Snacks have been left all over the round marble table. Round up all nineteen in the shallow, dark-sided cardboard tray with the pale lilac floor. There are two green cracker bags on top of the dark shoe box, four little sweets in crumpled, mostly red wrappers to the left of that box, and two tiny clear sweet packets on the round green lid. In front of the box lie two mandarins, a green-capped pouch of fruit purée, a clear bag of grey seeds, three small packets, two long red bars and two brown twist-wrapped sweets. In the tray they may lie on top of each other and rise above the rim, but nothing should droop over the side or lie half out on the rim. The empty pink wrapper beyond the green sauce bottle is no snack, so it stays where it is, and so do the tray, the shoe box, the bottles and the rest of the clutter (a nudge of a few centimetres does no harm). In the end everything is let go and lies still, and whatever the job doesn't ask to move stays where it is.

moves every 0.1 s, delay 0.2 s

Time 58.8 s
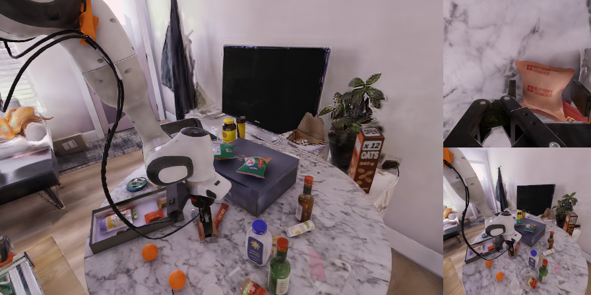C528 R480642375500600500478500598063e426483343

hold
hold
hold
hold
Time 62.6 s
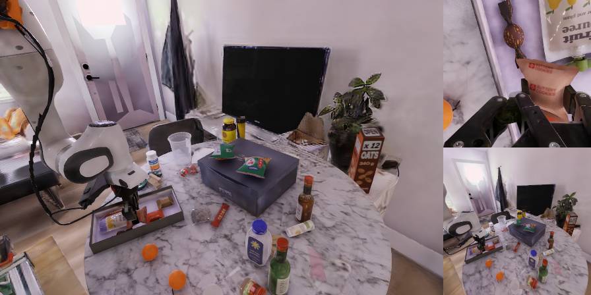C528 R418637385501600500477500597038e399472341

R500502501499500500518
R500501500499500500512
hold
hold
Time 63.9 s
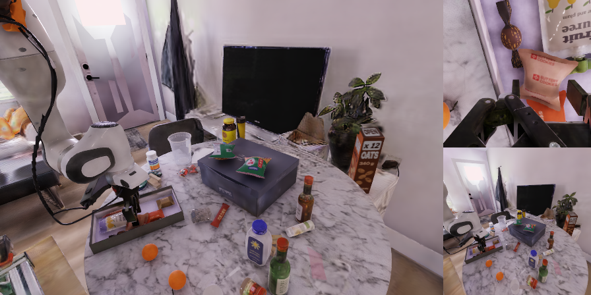C528 R419638385500600499477501597056e398473342

R500477500
R512460502
R523446504
R546450505
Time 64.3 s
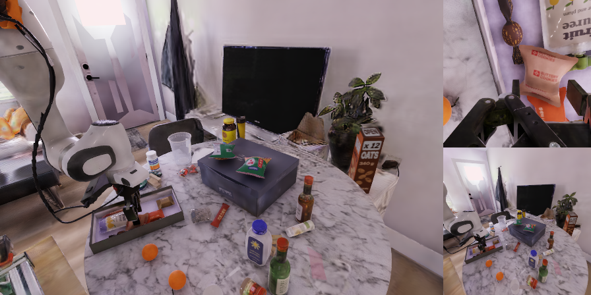C528 R420635386501600498476502597056e398471339

R563458505502502502500
R577475505
R585488508
R589501510500498500517
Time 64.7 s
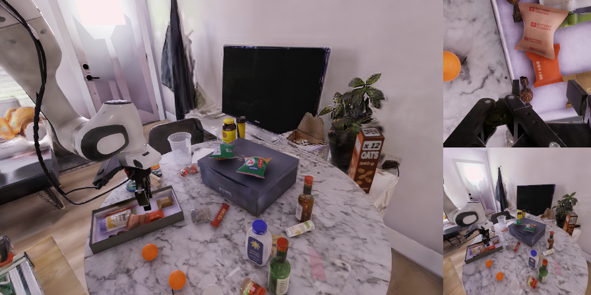C528 R437622388500600500478500598056e401466331

R589512513499498500517
R575527513499498500515
R561540513499498500506
R535546512
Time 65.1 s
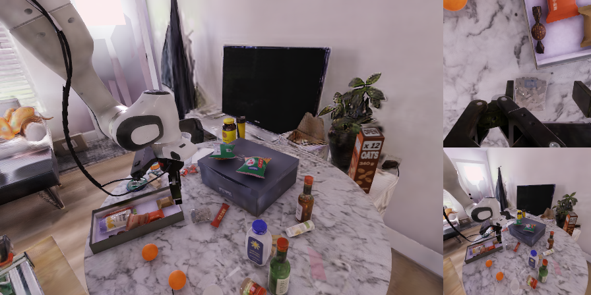C528 R464619389501600500478500598074e410469333

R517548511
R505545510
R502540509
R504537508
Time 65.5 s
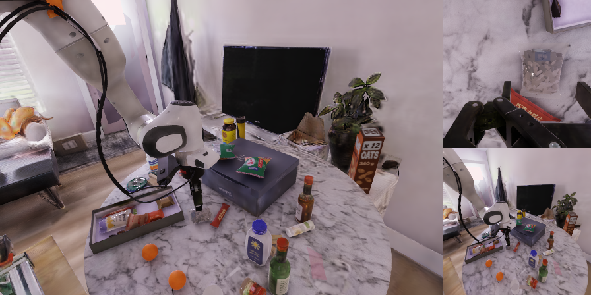C528 R472630390499600498478502597074e416477342

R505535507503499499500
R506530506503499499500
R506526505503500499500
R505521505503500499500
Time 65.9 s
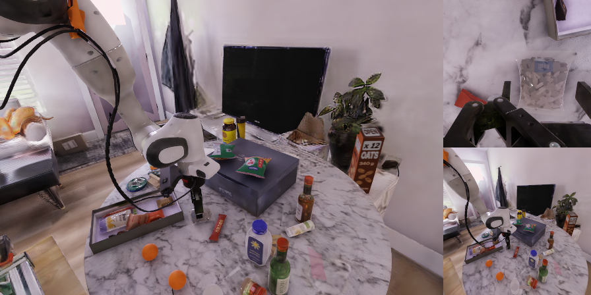C528 R471639391499600497477503597074e419483347

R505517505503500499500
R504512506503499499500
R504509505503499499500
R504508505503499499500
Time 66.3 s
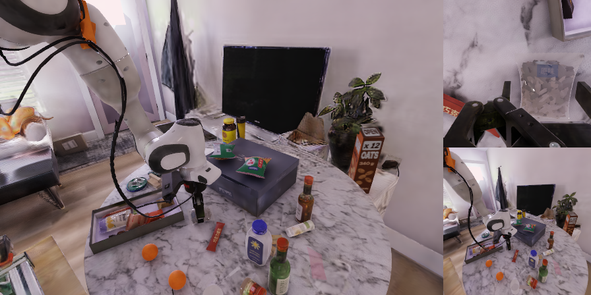C528 R472643391499600497477503597074e420486348

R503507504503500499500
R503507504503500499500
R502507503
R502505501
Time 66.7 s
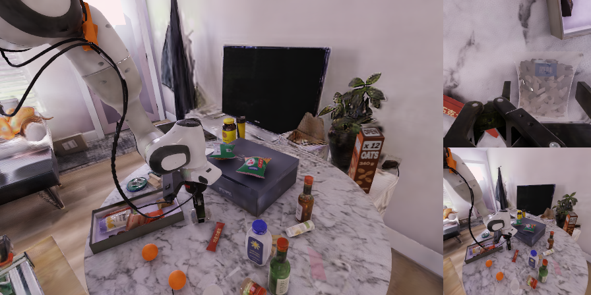C528 R472643391499600498477501597074e421486349

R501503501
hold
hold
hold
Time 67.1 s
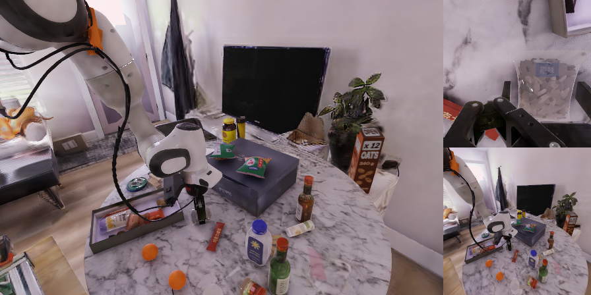C528 R473645392500600499477500597074e422487349

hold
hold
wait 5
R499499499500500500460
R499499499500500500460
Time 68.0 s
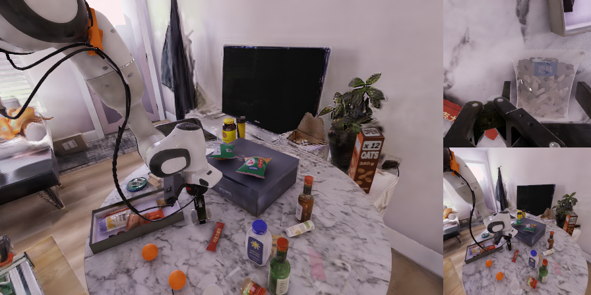C528 R473645392500600500477500597074e422488349

R499499499500500500460
R499499499500500500460
R499499499500500500460
R499499499500500500460
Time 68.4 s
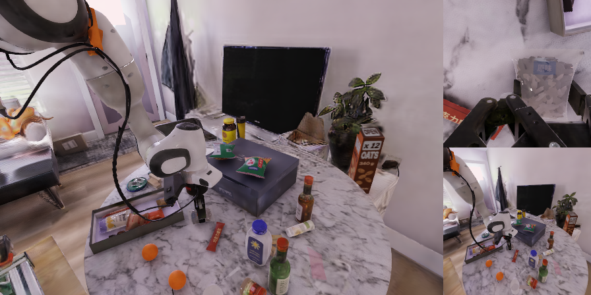C528 R473645392500600500477500597054e422487349

R499488499500500500460
R499476499
R496456499500499500490
R491438497499498500490
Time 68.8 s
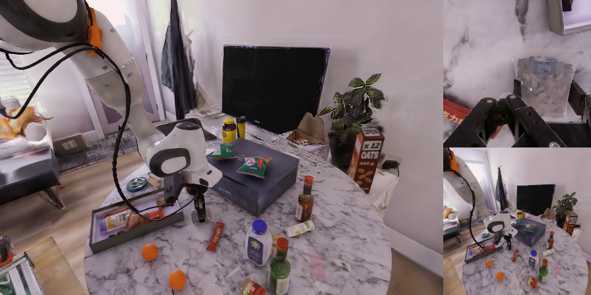C528 R473644393500600500477500597054e421486348

R471427498498495501490
R453423499498495502490
R430437501498494502490
R416453502498494502490
